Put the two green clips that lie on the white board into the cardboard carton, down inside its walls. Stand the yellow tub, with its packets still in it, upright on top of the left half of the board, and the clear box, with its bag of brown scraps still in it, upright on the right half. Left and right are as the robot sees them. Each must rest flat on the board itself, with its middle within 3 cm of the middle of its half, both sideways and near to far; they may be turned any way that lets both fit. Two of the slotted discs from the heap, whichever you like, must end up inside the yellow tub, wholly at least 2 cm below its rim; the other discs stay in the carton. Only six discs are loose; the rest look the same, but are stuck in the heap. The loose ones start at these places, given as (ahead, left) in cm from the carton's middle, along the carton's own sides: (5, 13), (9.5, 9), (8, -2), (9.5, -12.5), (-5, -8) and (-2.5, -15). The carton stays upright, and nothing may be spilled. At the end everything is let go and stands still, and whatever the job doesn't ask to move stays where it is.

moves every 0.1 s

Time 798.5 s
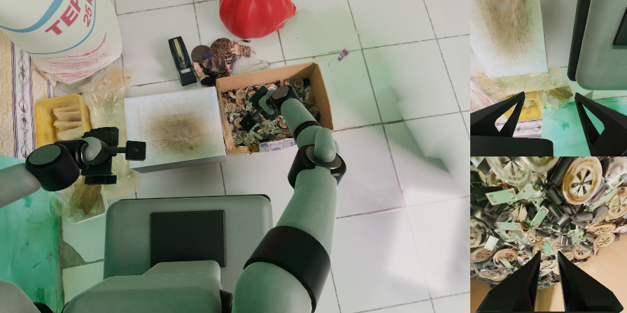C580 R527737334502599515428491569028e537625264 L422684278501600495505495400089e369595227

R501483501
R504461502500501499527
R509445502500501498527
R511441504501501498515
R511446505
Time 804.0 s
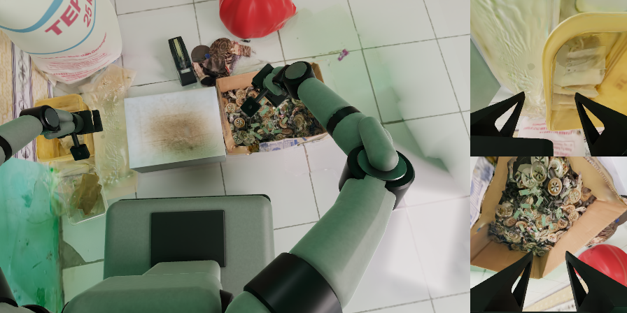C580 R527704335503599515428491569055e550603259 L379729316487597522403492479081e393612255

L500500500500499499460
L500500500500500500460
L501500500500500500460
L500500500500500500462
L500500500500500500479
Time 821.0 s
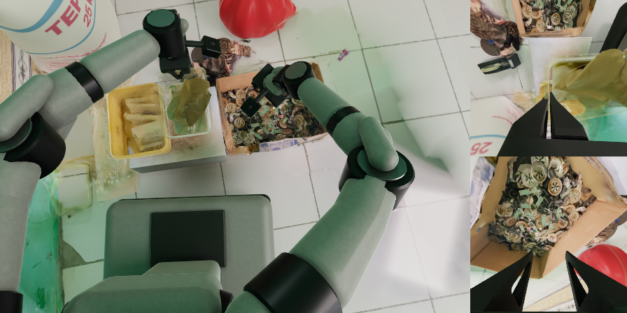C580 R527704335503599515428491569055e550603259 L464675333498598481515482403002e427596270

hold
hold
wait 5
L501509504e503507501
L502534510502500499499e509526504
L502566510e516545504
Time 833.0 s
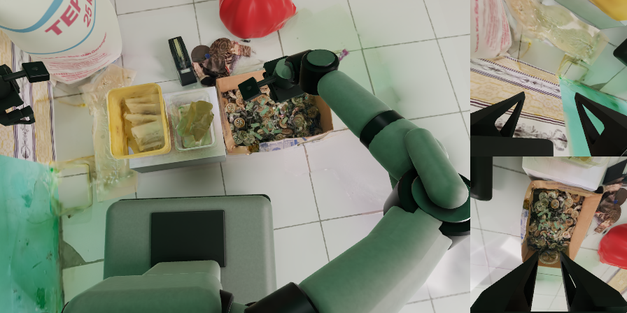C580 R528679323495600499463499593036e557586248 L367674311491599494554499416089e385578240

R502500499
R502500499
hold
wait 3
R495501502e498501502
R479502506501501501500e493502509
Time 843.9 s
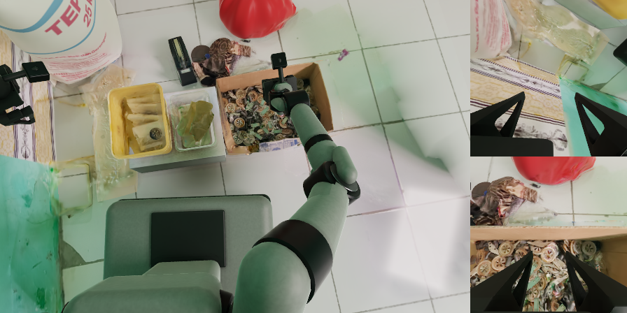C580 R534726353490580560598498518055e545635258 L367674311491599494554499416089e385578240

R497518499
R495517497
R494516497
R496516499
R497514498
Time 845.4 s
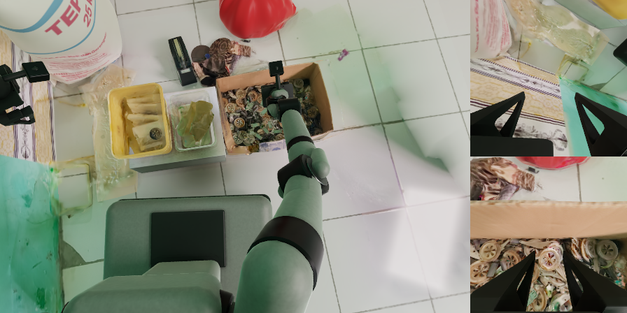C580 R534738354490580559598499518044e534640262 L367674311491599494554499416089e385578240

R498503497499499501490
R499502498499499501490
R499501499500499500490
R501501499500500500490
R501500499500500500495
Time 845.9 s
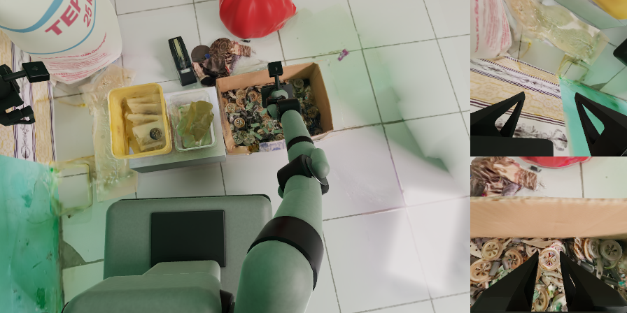C580 R533738353488580559598500519035e534640262 L367674311491599494554499416089e385578240

R500500500500500500495
R500496499500500500495
R500491499500500500505
R499474499
R505459496
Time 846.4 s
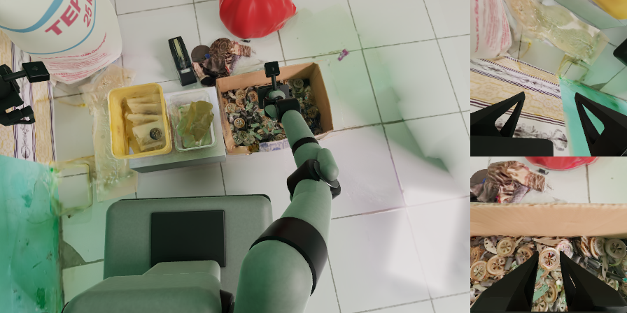C580 R528734351485580558598503521035e540638259 L367674311491599494554499416089e385578240

R511450498
R513450499501501497500
R502454498498493496500
R492458497496485496500
R485456502497483498500
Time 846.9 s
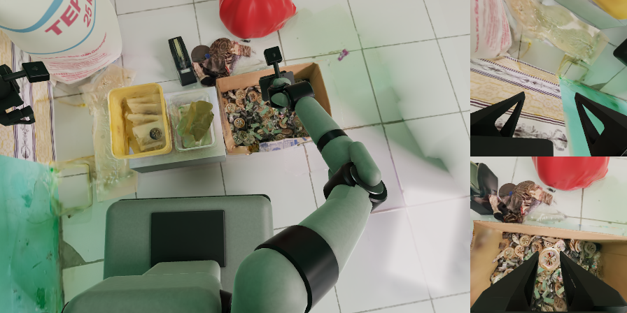C580 R527712349481583553594501533035e553624256 L367674311491599494554499416089e385578240

R483456504497483498500
R482459501497482498500
R481461500497482498500
R481460501496482497500
R481460501496482497500
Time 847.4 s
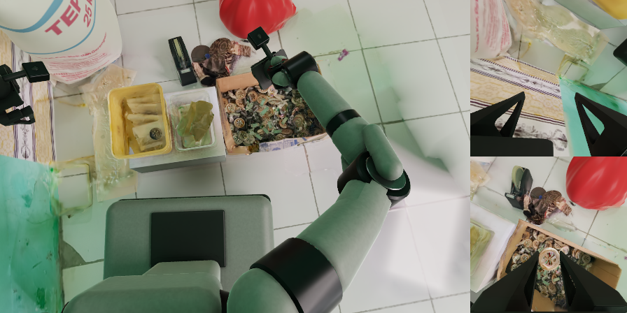C580 R518693349469587539579501561036e553611258 L367674311491599494554499416089e385578240

R488473502499490499500
R496489502
hold
R500502498
hold
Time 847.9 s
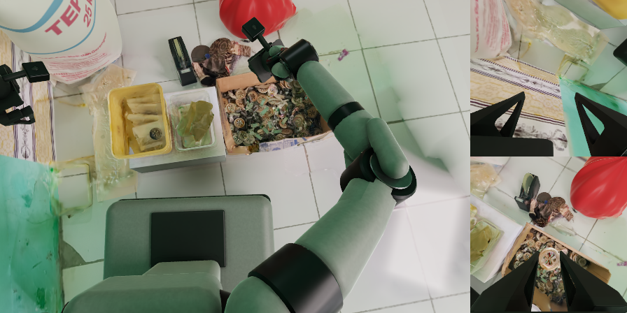C580 R515688350467587538576500565036e552607259 L367674311491599494554499416089e385578240

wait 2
R487500498499496500500e496499503
R452498495499486500500e487499510
R404496486499473502500e474499519
R364488474501461503500e462496525
R347485455501453502500e452493527
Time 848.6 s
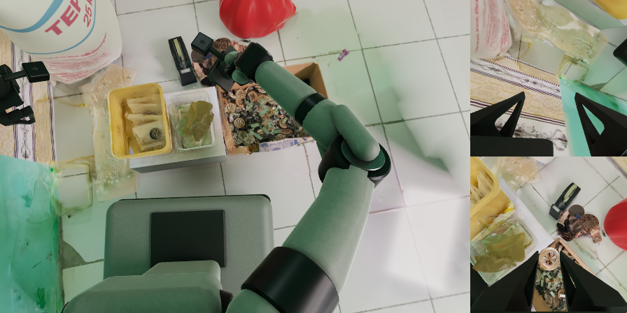C580 R479689338456588519544502590036e542606265 L367674311491599494554499416089e385578240

R355485437501450499500e447490525
R376487427502451497500e447487520
R404491426502456495500e451486514
R434494437502465494500e460488508
R462495460501479496500e475492504
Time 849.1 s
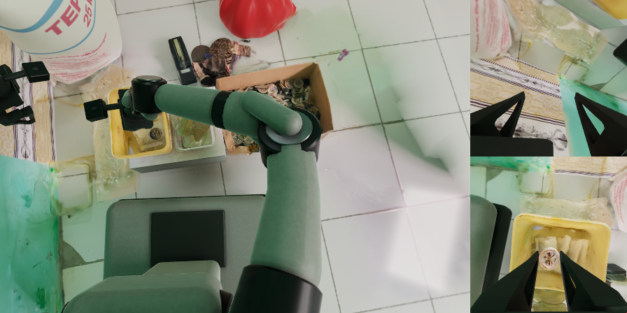C580 R429686302461591487471501596036e519602272 L367674311491599494554499416089e385578240

R486497486501492499500e490496501
hold
R501499502
R501499502
R500498502
R500499502
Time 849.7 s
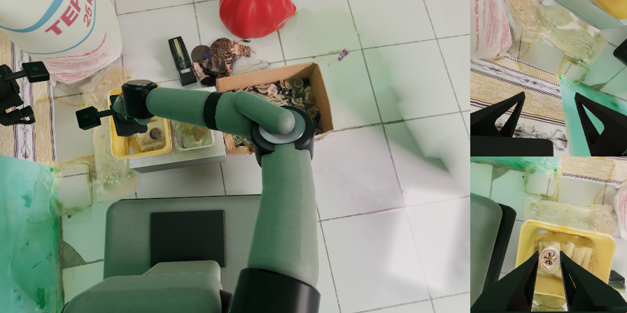C580 R428686300462591486468501595036e517601272 L367674311491599494554499416089e385578240

hold
hold
hold
R500512501e497506501
R500538502e490519502
R500559500e484530501
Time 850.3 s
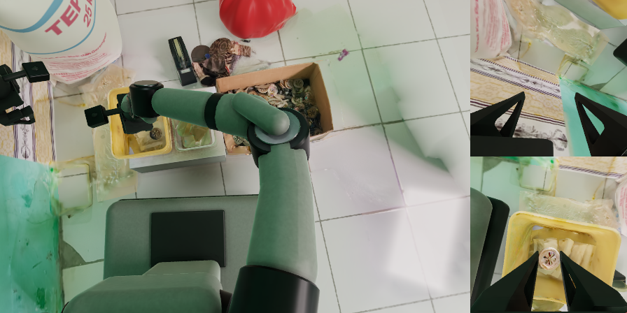C580 R430695304463592488469500595036e515604272 L367674311491599494554499416089e385578240

R496551491e485528500
R492521492e492514500
R491501498
R494497501
R496498500
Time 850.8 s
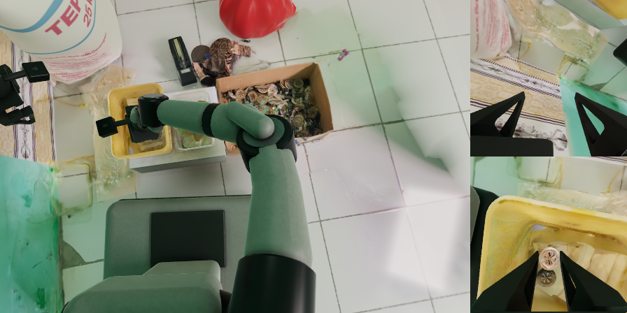C580 R430705301463592486468502595036e512610272 L367674311491599494554499416089e385578240

R496498500
R496498500
R497499500
R498499500
hold
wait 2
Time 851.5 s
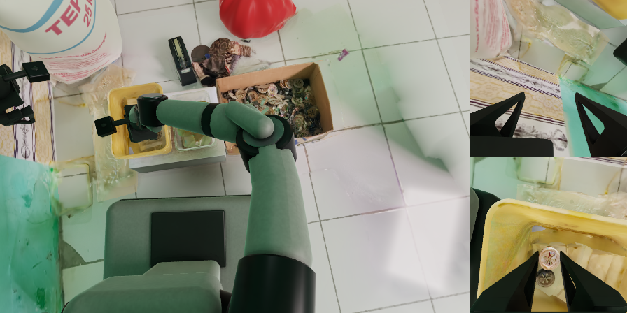C580 R429705301463592487468501595036e512610272 L367674311491599494554499416089e385578240

R500500500500500500514
R500500500500500500512
R500500500500500500507
hold
hold
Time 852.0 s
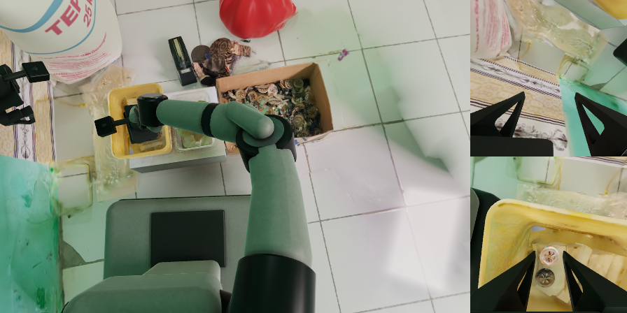C580 R429705301462592487468501595046e512609272 L367674311491599494554499416089e385578240

hold
R500492500
R500483500
R500463500500500500510
R504450501500500499510
R508449504500501498539
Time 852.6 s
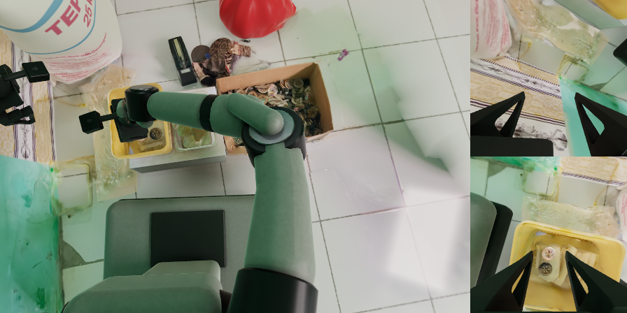C580 R426688301460591487467499594062e514601272 L367674311491599494554499416089e385578240

R508454503499501498535
R507463500498501498520
R506469500
R506484499
R505496498
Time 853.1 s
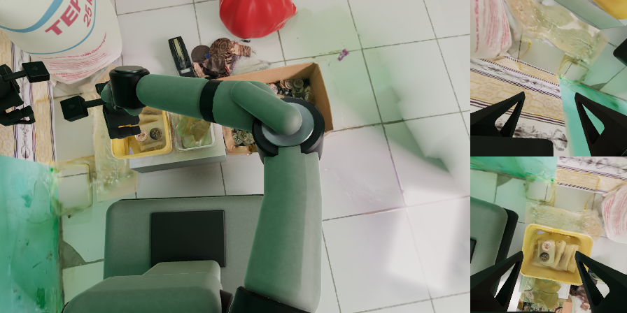C580 R427672302461591488467498594089e517590271 L367674311491599494554499416089e385578240

R505502498
R505503497
R505503497
R505502497
R504502498
R502502499
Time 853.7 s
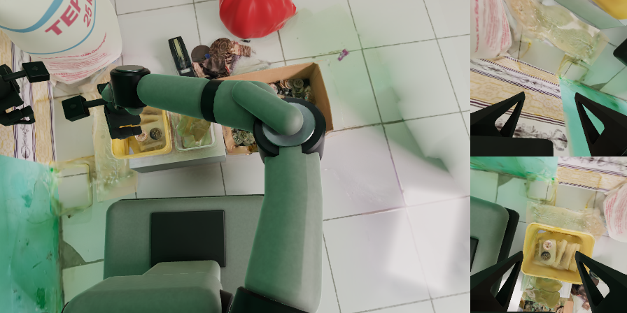C580 R428672301462591487468500595089e517590270 L367674311491599494554499416089e385578240

hold
hold
hold
hold
hold
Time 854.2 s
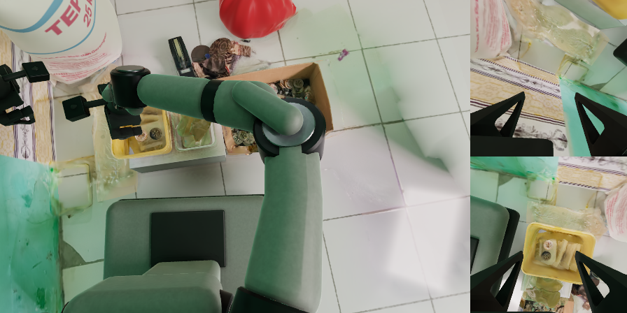C580 R428673301462591487467500595089e517590270 L367674311491599494554499416089e385578240

hold
hold
hold
hold
hold
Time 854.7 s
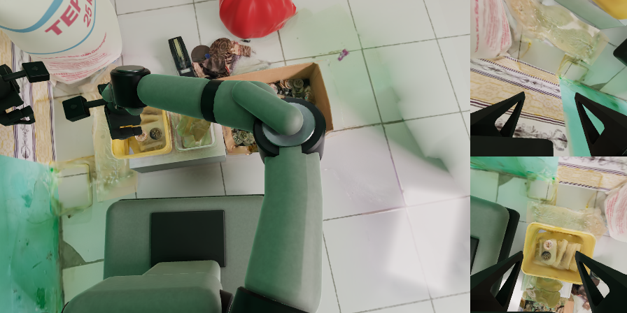C580 R428673301462591487467500595089e517590270 L367674311491599494554499416089e385578240

hold
hold
hold
hold
hold
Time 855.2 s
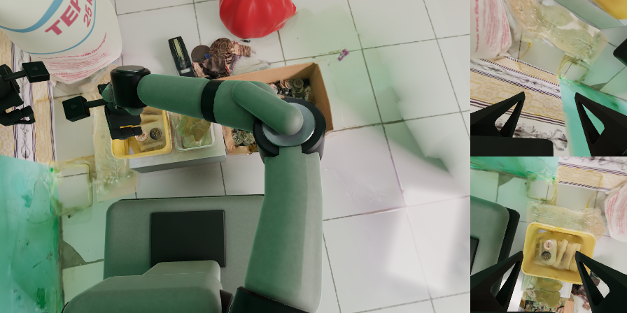C580 R428673301462591487467500595089e517590270 L367674311491599494554499416089e385578240

done
